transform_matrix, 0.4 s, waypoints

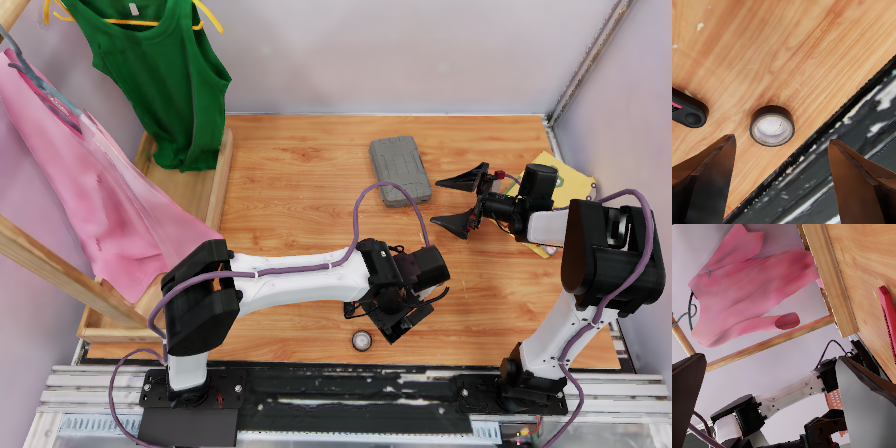R 363 -187 137, 42 89 -18, -40 0 -92, 87. L 119 -60 80, 10 -22 -97, -81 -59 5, 61. Camera -118 11 854, 51 3 -86, 2 -100 -2
right matrix: 0.814 -0.403 0.418 0.363 -0.456 0.002 0.890 -0.187 -0.360 -0.915 -0.182 0.137; gripper: 0.087
left matrix: 0.582 -0.806 0.103 0.119 -0.777 -0.589 -0.221 -0.060 0.239 0.049 -0.970 0.080; gripper: 0.061

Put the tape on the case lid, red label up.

right matrix: 0.809 -0.428 0.403 0.355 -0.436 0.024 0.900 -0.191 -0.395 -0.903 -0.167 0.130; gripper: 0.088
left matrix: 0.604 -0.792 0.086 0.115 -0.785 -0.610 -0.109 -0.035 0.139 -0.002 -0.990 0.063; gripper: 0.062
